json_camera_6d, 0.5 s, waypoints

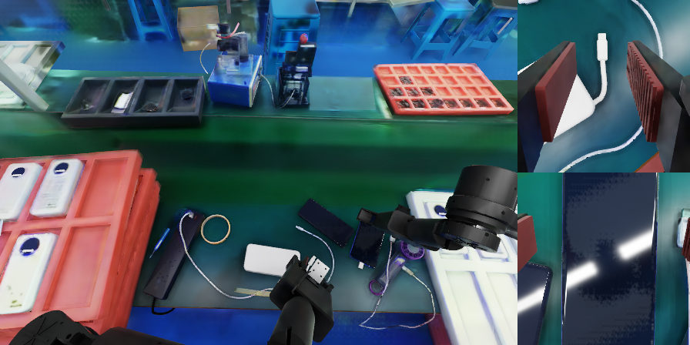R 342 154 648, 17 19 97, 88 42 -24, 85. L 129 231 548, 30 11 95, 77 56 -31, 33. Camera 681, 1 -50 -87
{"right": {"position": [0.342, 0.154, 0.648], "rotation": [0.450, -0.888, 0.096, 0.877, 0.419, -0.236], "gripper": 0.085}, "left": {"position": [0.129, 0.231, 0.548], "rotation": [0.565, -0.820, -0.090, 0.767, 0.562, -0.308], "gripper": 0.033}}

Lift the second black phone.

{"right": {"position": [0.342, 0.148, 0.639], "rotation": [0.450, -0.888, 0.095, 0.876, 0.419, -0.237], "gripper": 0.086}, "left": {"position": [0.129, 0.231, 0.548], "rotation": [0.565, -0.820, -0.090, 0.767, 0.562, -0.309], "gripper": 0.034}}
